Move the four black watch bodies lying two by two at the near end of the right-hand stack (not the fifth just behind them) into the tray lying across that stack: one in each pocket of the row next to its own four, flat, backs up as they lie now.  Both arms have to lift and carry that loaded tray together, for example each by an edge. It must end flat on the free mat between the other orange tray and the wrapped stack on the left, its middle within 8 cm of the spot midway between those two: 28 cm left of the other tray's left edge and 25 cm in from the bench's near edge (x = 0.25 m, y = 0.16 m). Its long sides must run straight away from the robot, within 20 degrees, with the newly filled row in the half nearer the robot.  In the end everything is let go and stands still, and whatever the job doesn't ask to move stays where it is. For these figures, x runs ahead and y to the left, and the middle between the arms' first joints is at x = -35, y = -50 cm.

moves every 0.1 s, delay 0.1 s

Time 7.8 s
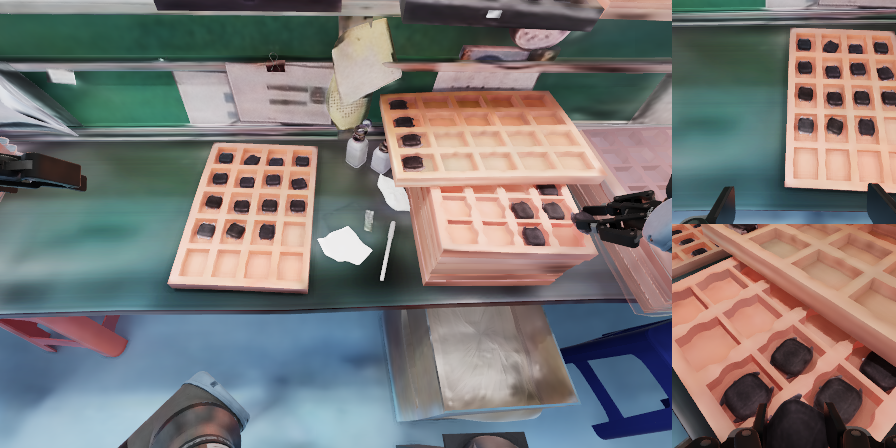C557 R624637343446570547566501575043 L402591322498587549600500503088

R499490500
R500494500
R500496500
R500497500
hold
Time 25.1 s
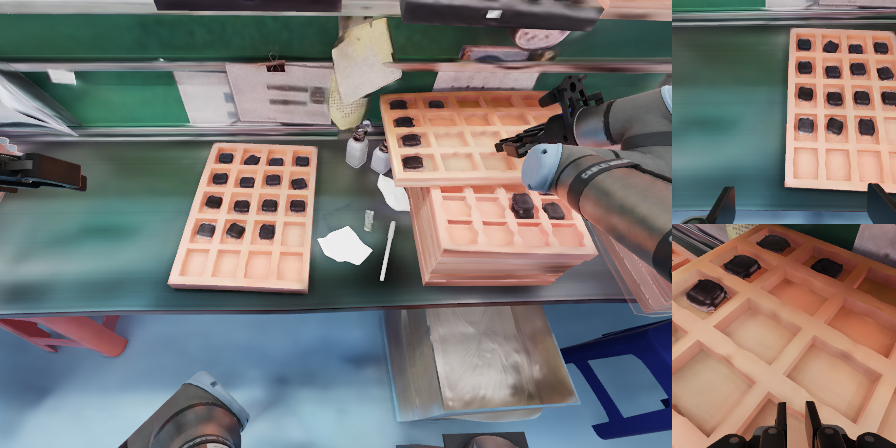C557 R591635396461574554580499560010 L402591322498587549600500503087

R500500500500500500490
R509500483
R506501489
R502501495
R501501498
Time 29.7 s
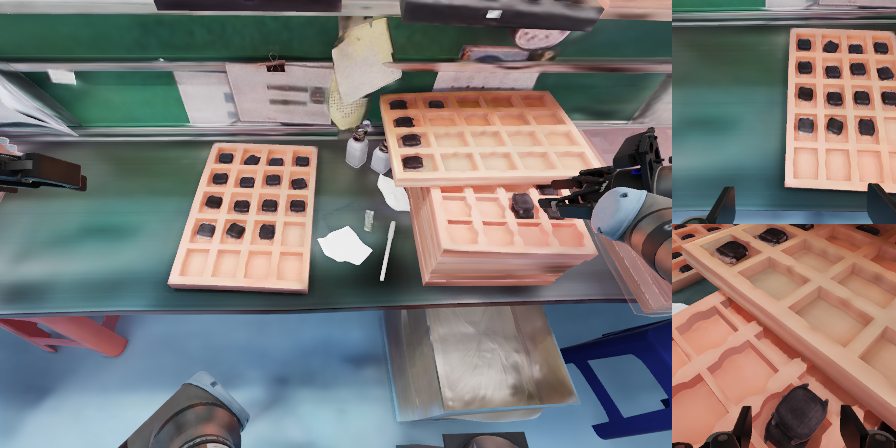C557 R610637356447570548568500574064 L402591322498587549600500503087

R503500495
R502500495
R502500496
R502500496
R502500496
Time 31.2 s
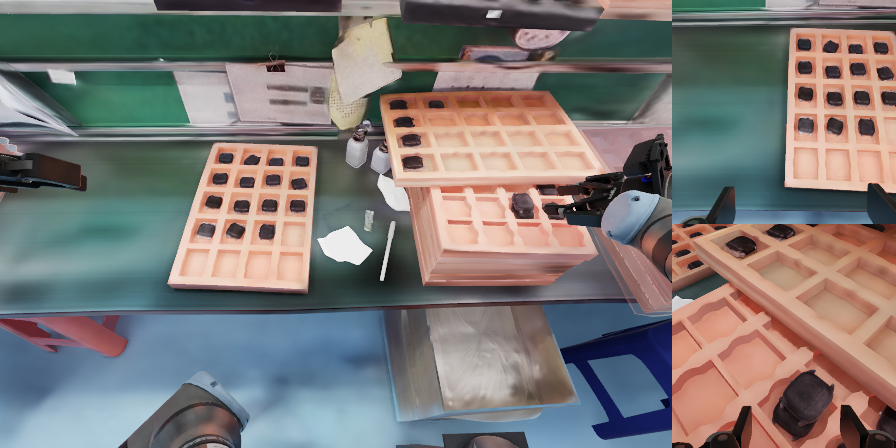C557 R611637353446570547567501575064 L402591322498587549600500503087

hold
hold
R497503505502500499488
R494506509503501497488
R491508513505502496488
R489511516505503495490
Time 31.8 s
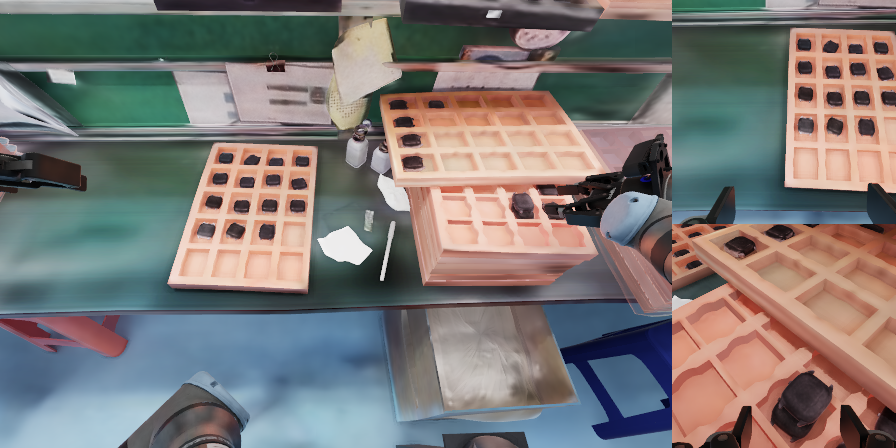C557 R611638354447570549567499574055 L402591322498587549600500503087

R490510515504503496500
R489510515504503496500
R489511516505503496500
R488511517505503495500
R488512518505504495500
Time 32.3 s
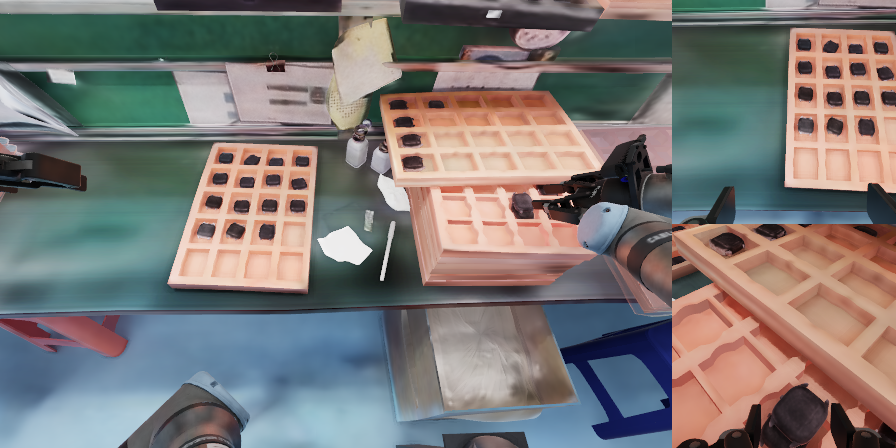C557 R608641359452570554569492572052 L402591322498587549600500503087

R490510516505503496500
R493513512503503497500
R496516508502502498500
R499517505
R500517503
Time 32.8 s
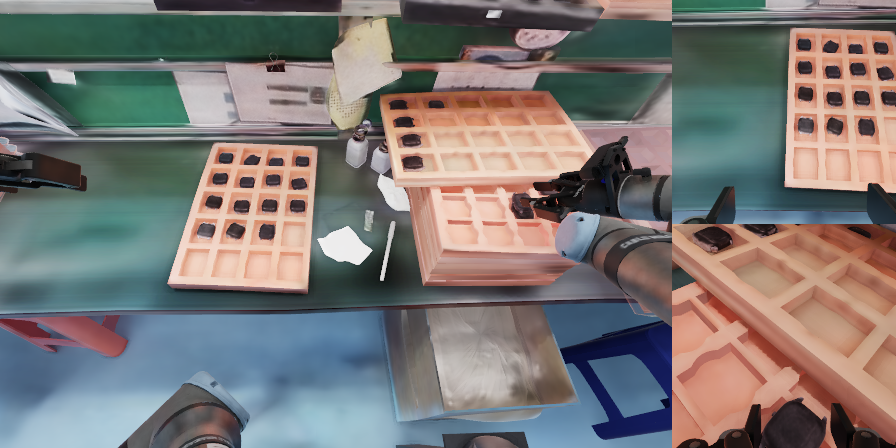C557 R605645362456569558571487570052 L402591322498587549600500503087

R501516502
R501514502
R501512502
R501510502
R501508501
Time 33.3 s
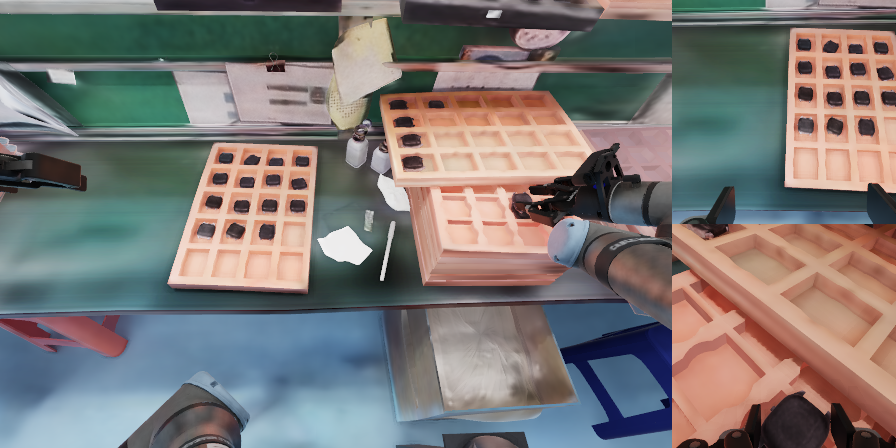C557 R606649363457569558571487569052 L402591322498587549600500503087

R500507501
R500505500500500500460
R500504500500500500460
R500503500500500500460
R500501500
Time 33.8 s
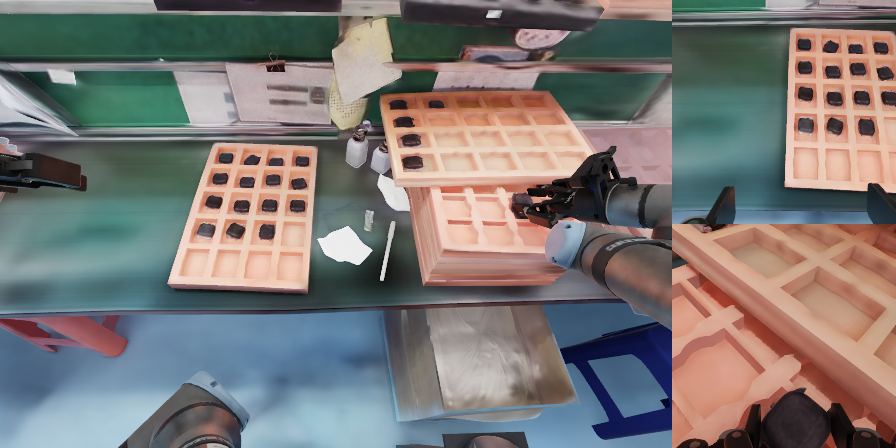C557 R606650363457569558571487569041 L402591322498587549600500503087

R500501501500500500460
R500501500500500500460
R500499500500500500460
R500496500
R499491499
R499485499
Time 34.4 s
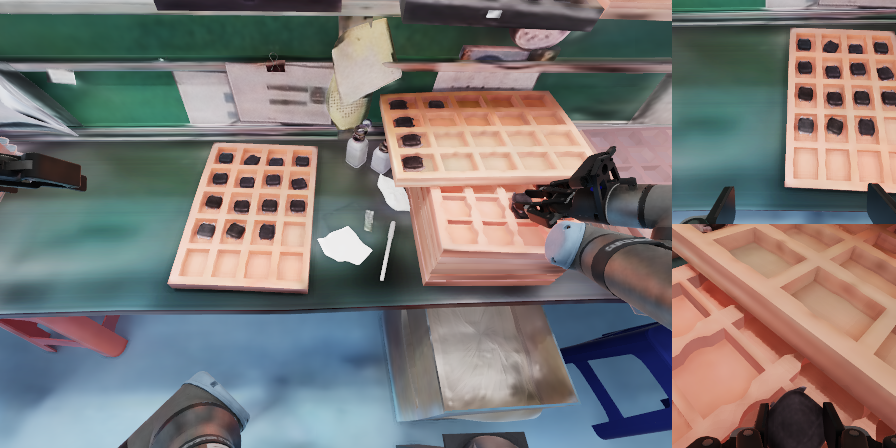C557 R606650363456569558571487569041 L402591322498587549600500503087

R499479500499500501490
R500476500498500503490
R500474501496500504490
R501473501496500505490
R501478501496500504490
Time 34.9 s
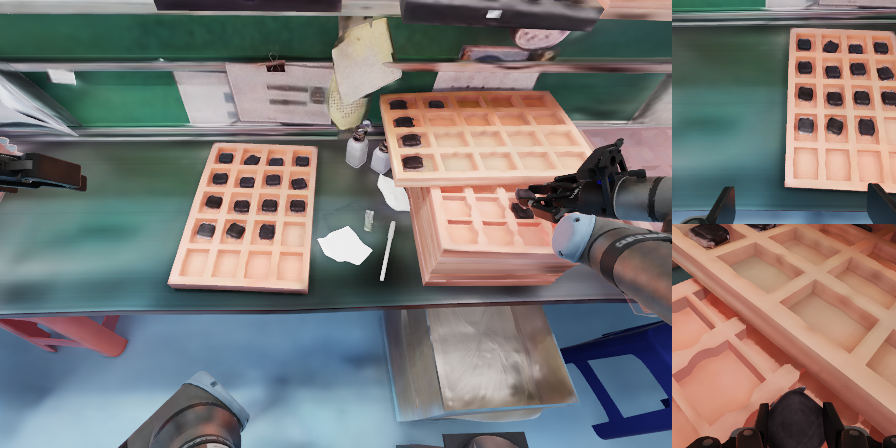C557 R606644363455569556571490570041 L402591322498587549600500503087

R501478501496500504490
R501478501496499504490
R501476501496499504490
R501474501496499505490
R501478501497500504490
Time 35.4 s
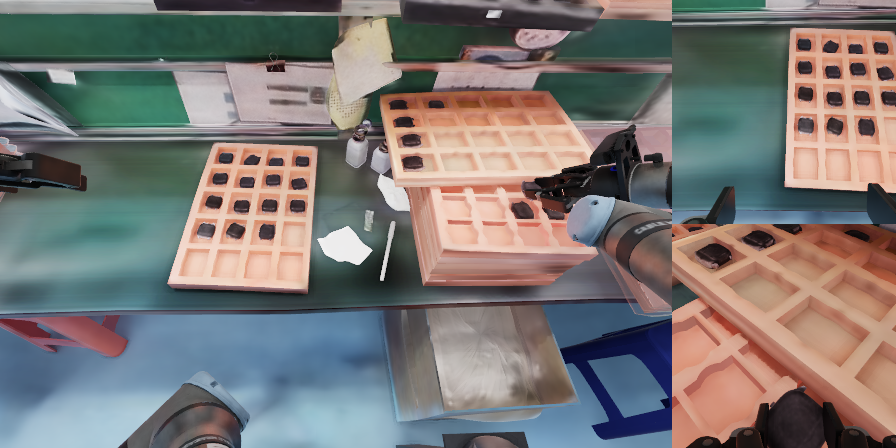C557 R606638363451570552571496570041 L402591322498587549600500503087

R500484501498500503490
R500489501
R500493501
R500495500
R500497500
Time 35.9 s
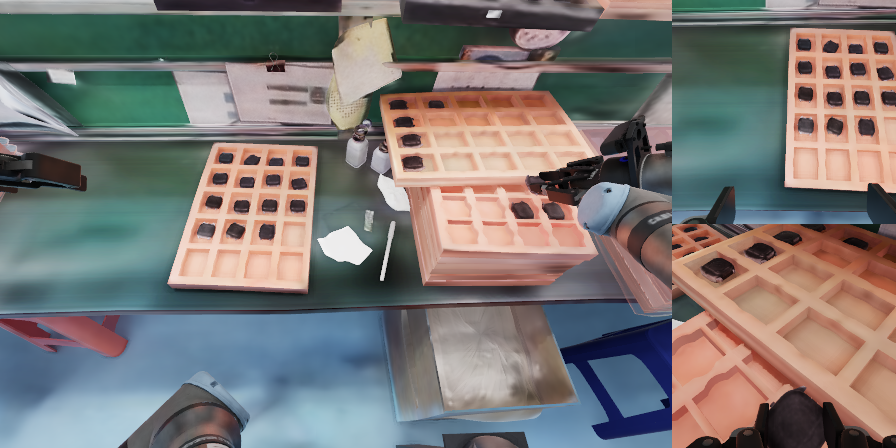C557 R606635363450570551571500571041 L402591322498587549600500503087

R500497500
hold
hold
hold
hold
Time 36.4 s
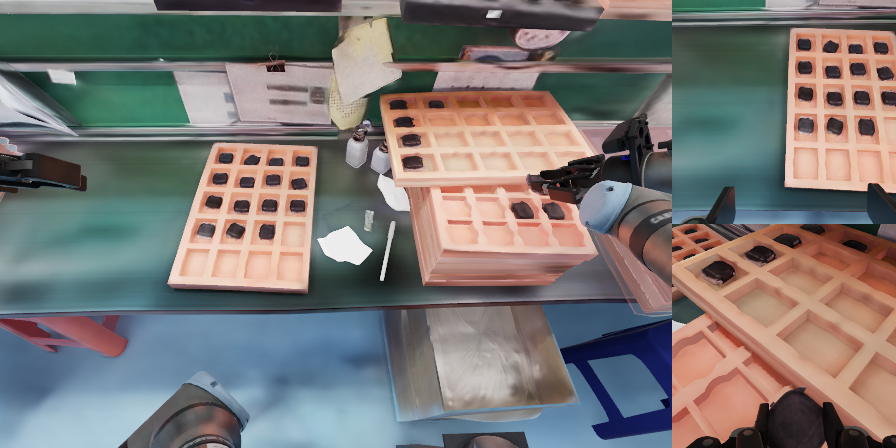C557 R606634363449569551571500571041 L402591322498587549600500503087

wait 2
R498501509499501499490
R491502533498502499490
R478502568497505497490
R459504605497509497490
R437505635498512497490
R444504612499510498490
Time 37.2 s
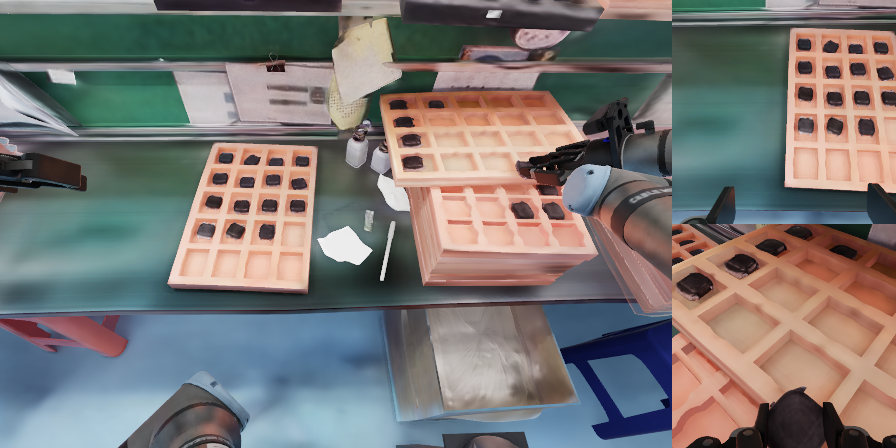C557 R600634381454572552574500567041 L402591322498587549600500503087

R427505619500512500490
R444504585501509500490
R431505590502510502490
R426505586502510503490
R432505574502509503490
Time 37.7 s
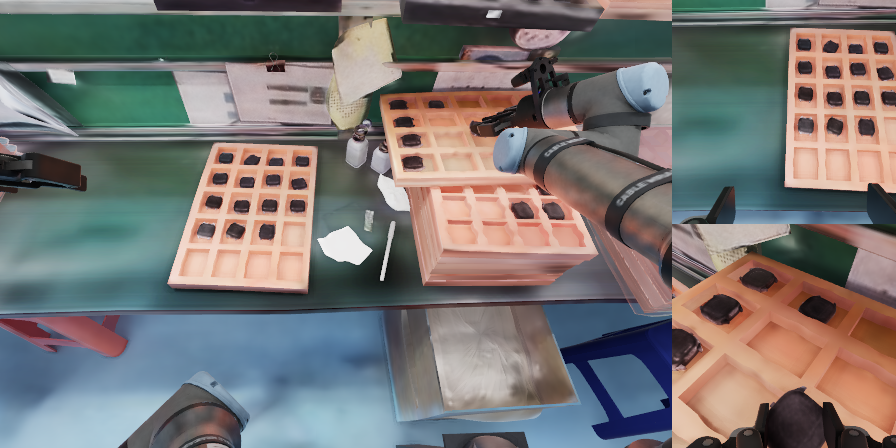C557 R581635412460571557581499558041 L402591322498587549600500503087

R448504553502506502490
R467503533501504501490
R482503517
R491502508
R495502504
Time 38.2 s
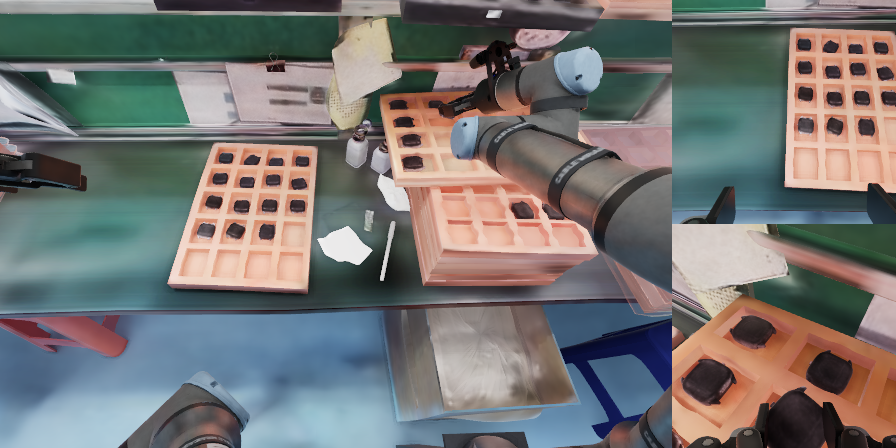C557 R569636425462570560584500554041 L402591322498587549600500503087

R498501502
R499501501
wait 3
R501506499500502500490
R501512499500504500490
R502514499500505500490
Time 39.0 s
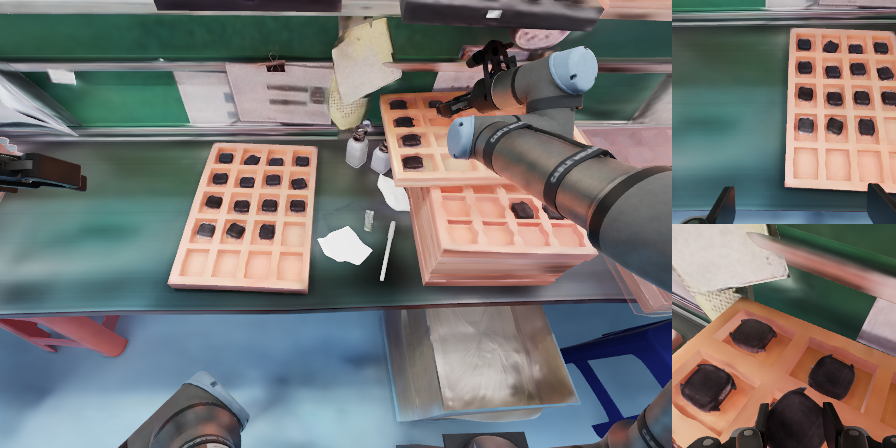C557 R568637426462570561585500553041 L402591322498587549600500503087

R501518498500504500490
R501519499
R500518499
R500517499
R500514499
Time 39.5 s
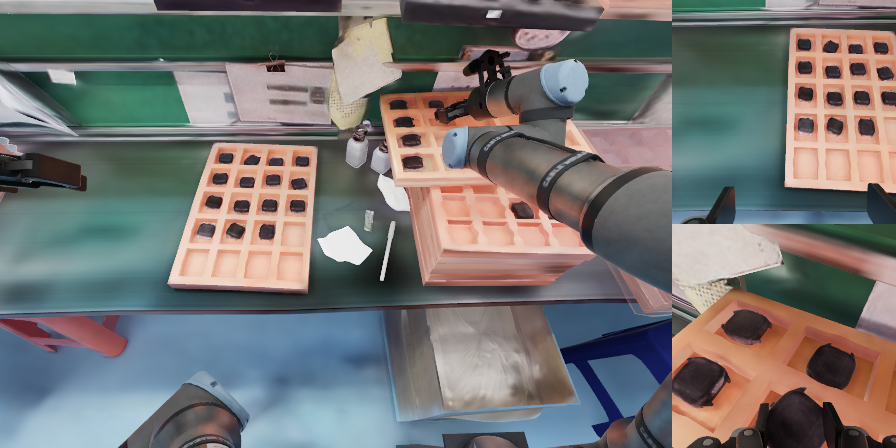C557 R569642426464570562587500550041 L402591322498587549600500503087

R500512499
R500509499500500500514
R500507499500500500505
R500505499500500500505
R500504499500500500505
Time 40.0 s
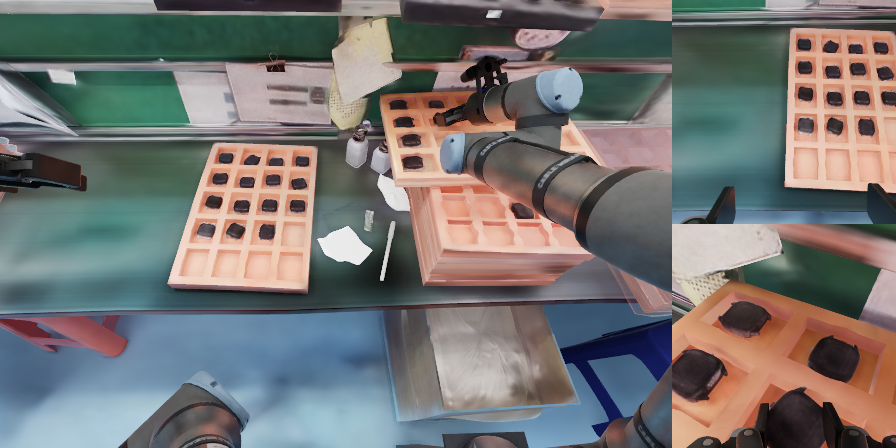C557 R569644426464570562587500550041 L402591322498587549600500503087

R500503499
R500502499
hold
R500500499
R500497500
